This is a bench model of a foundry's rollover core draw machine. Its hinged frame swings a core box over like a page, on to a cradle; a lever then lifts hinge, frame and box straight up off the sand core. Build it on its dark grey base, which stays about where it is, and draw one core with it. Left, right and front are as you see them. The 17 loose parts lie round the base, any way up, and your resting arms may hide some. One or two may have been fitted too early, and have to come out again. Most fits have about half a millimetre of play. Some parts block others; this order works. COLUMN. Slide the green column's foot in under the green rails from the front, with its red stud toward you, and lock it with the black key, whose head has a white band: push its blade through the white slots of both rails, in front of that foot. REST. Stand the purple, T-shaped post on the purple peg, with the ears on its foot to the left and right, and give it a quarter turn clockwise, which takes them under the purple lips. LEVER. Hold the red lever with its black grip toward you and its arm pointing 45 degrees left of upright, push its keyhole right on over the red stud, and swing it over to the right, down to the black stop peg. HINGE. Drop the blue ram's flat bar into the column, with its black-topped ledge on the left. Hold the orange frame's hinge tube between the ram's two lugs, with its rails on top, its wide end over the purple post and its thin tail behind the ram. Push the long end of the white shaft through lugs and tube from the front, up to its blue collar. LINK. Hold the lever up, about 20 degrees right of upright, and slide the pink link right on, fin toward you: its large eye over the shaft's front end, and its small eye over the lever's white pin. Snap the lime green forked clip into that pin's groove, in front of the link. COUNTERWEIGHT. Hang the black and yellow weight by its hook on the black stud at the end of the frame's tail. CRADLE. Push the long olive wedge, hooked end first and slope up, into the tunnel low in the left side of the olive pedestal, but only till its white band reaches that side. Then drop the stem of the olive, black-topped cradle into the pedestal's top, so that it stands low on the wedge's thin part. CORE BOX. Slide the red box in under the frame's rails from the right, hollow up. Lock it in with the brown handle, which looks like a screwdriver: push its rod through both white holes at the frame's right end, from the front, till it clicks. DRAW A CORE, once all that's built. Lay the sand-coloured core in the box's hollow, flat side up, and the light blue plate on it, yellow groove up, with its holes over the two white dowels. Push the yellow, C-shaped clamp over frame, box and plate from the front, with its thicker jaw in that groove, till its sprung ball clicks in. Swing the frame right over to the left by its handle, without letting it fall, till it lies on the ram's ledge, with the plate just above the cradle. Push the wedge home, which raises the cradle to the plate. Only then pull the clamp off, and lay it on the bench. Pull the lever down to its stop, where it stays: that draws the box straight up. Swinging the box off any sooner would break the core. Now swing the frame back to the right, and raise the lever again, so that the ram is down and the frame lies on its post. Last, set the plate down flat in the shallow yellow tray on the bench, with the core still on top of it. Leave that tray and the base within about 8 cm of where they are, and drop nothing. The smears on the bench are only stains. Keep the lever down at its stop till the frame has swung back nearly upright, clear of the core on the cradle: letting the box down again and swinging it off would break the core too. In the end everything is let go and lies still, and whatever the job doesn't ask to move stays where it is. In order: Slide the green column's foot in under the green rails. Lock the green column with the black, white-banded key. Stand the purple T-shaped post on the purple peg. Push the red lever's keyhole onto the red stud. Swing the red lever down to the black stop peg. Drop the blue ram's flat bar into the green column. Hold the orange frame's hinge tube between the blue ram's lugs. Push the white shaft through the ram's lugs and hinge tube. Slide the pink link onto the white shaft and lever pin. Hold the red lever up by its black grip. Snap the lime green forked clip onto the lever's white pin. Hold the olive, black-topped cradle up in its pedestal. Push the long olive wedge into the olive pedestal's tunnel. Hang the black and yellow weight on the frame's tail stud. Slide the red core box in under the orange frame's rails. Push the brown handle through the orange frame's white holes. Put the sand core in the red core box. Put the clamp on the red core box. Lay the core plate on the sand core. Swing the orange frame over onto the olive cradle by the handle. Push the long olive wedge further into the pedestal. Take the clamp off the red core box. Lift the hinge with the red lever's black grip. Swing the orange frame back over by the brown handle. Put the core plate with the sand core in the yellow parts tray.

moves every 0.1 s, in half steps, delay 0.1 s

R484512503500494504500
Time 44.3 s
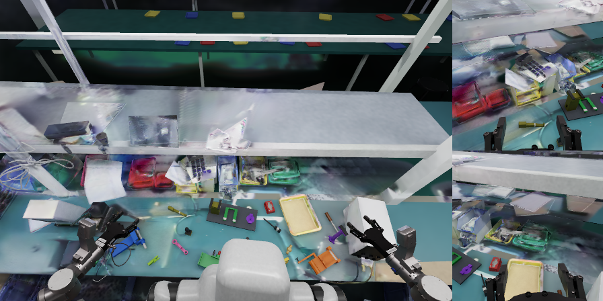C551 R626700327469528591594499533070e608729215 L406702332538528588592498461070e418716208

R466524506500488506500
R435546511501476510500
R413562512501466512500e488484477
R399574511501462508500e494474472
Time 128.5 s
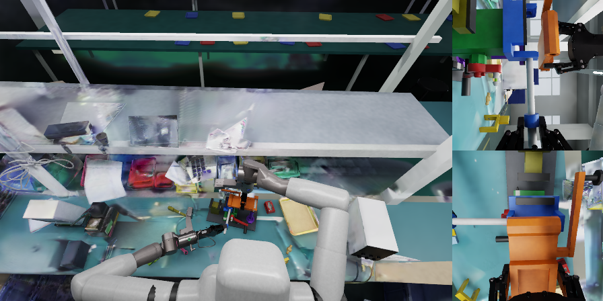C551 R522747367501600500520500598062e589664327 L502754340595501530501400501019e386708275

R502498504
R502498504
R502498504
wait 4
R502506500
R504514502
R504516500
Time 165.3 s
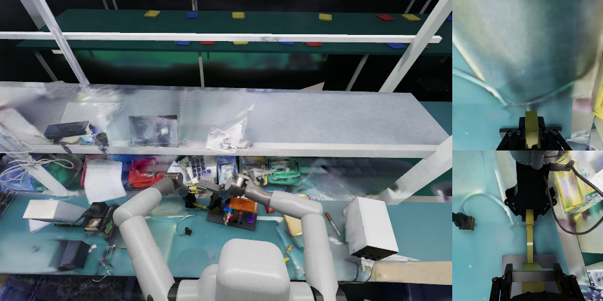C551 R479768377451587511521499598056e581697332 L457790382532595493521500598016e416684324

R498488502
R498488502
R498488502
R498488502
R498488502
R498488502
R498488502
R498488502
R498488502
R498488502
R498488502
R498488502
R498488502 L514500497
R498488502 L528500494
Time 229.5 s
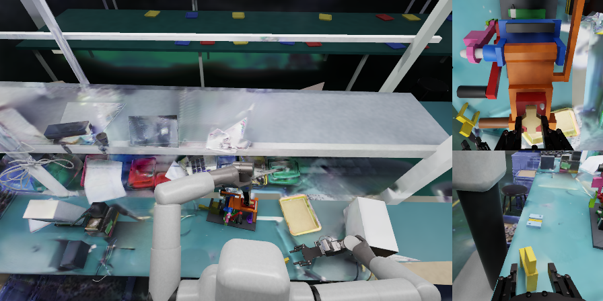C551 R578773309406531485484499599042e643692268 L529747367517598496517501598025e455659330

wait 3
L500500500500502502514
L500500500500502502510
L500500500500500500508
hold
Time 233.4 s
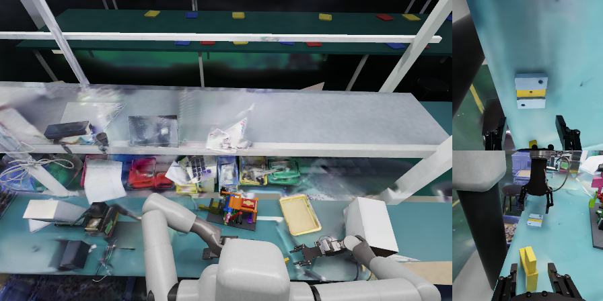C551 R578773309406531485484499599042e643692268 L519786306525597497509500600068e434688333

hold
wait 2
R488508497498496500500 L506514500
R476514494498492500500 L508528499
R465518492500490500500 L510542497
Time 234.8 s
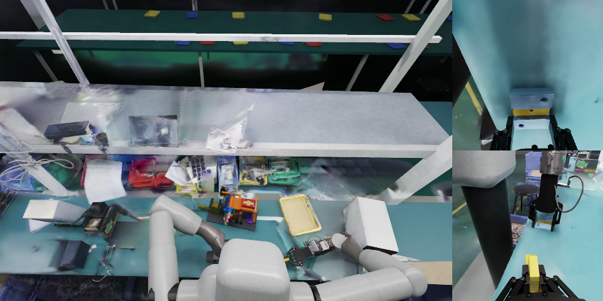C551 R569778307408531475474500597012e641695277 L522797306526597497508500600047e440695334

R498500500500500500489 L498502500500500500460
hold
hold
hold
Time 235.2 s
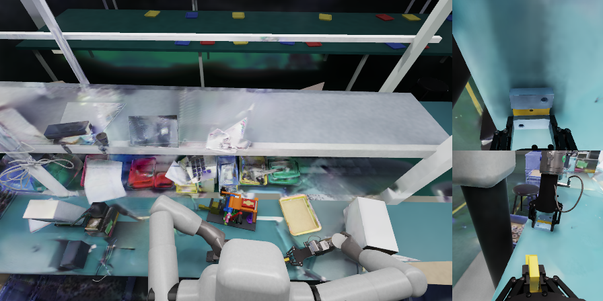C551 R569778307408531475474500597012e641695277 L522797306526597497508500600047e439693334

hold
L498478500
L498456500
L501418516498504494490
L500394530495506488490
L500376554495506484490
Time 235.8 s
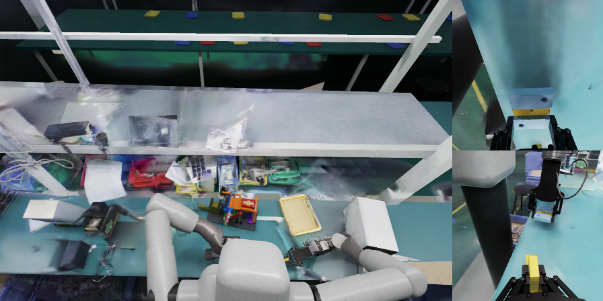C551 R569778307408531475474500597012e641695277 L521784307528596493511504599047e434686332

L498370562493508482490
R494486502500496500490 L501368576495508482490
R486472505502494500490 L504370580495506482490
R453468519508480495490 L508374586495504484490
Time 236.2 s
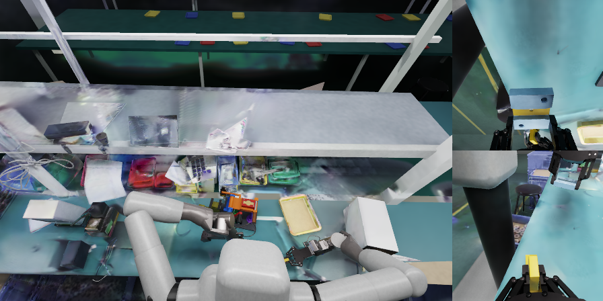C551 R568776307409531473472501596012e641695280 L520759318537591483518511598047e423671326

R424474527511466489490 L508378588497506486490
R398468535517456485490 L512380591499504488490
R394468531521452479490e464502589 L515382593499504490490
R400468531526454476490e458494589 L519388599499504492490e534470506
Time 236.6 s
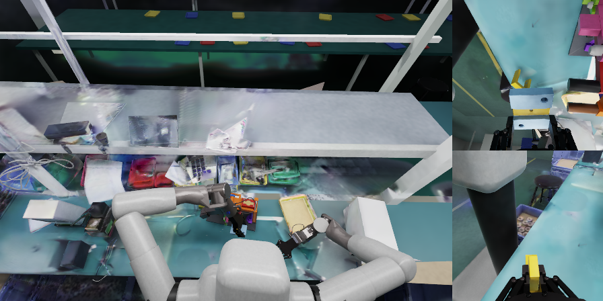C551 R551772312425546453446499584012e636693291 L521736334543587477524514596047e423661322

R406470529528456476490 L521394603502502494490e549472511
R422474528530460476490 L532408610504500498490
R434476527530464476490 L536420618508500503490
R453482521525476482490 L543488605515498515490
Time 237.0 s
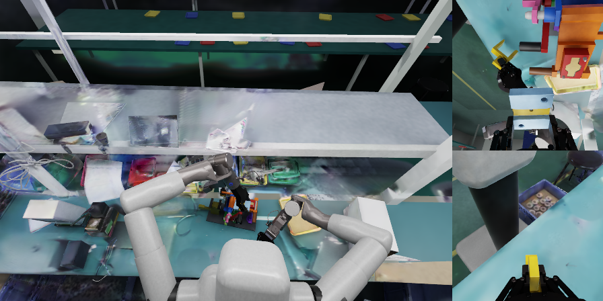C551 R535768318450568447425496566012e627690307 L526718356543587477525513596047e435656325

R469486514517484489490 L546550591522494523490
R486492507510492493490 L539598539518494523490
R494494502e487472513 L526616504515492521490
Re491472509 L513596483509496515490
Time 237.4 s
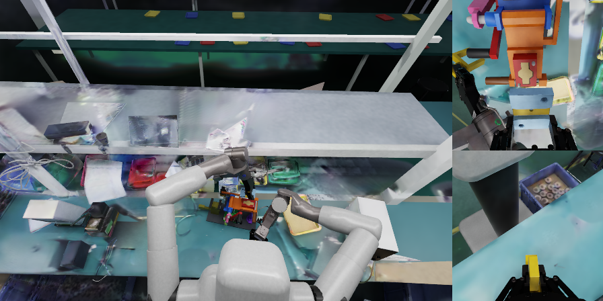C551 R531766319457575449420495560012e622686313 L533733368530595493518502598047e450657329

L509566479505500510490
L505530490
L503510492
hold
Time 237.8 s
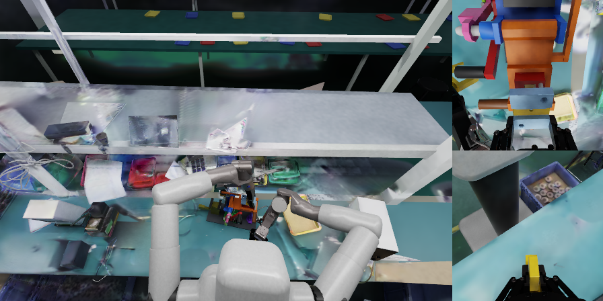C551 R531766319458575449420495560012e621684314 L534742366526596495517501598047e453661330

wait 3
L504506498
L504514496
L502516496
L502512496
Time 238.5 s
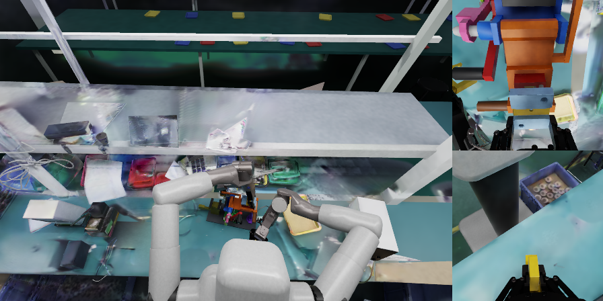C551 R531766319458575449420495560012e621683314 L535744366526596495518500598047e453661331

L500510500
L500510498
L500510500
L500510500
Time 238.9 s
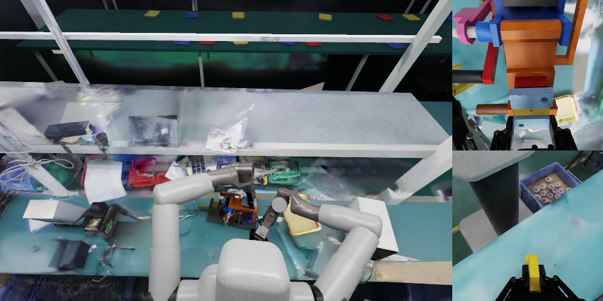C551 R531766319458575449420495560012e621683314 L535746365526596495518500598047e453662331

L500506500
hold
hold
hold
L500502500500502500515
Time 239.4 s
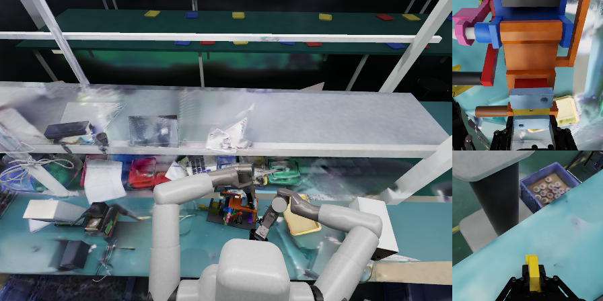C551 R531766319458575449420495560012e621683314 L535746366526596495518500598047e453663331

L500502500500502500515
L500500500500500502513
hold
hold
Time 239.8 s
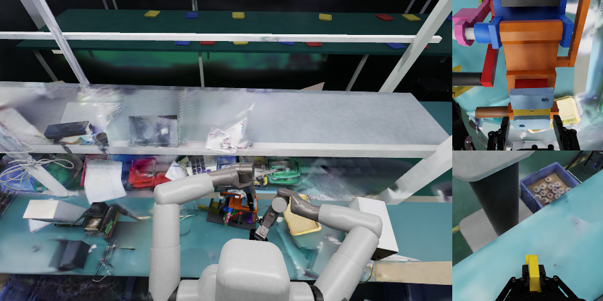C551 R531766319458575449420495560012e621683314 L535747365525597495518501598061e453662331

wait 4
L494482500
L488462501
L472454502495490492500
L456454499491480485500
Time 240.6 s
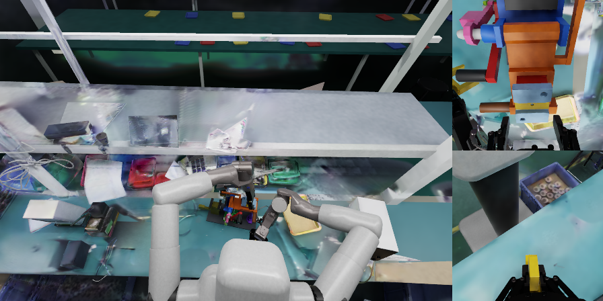C551 R531766319458575449420495560012e621683314 L532741365527596494516502599061e447661330

Re492480507 L436474496482466475493
Re490476507 L429492491478458469493
R504502502 L421506487474456470489
R500500502 L421504483474456468492
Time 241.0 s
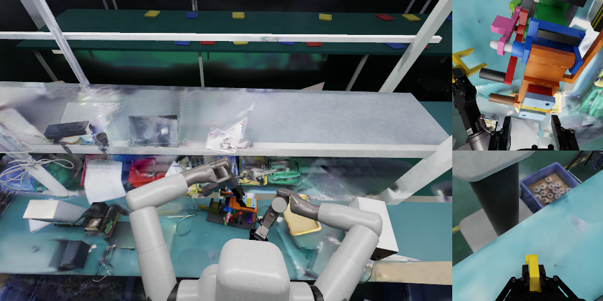C551 R531766319458575449420495559012e620681314 L519738364547588491490516598053e426666324

L419504486476454468489
L419504486476454468492
R496498502506496496490e485474511 L421504485474456468489
R492496505511492491490e475464516 L421504489476454468493
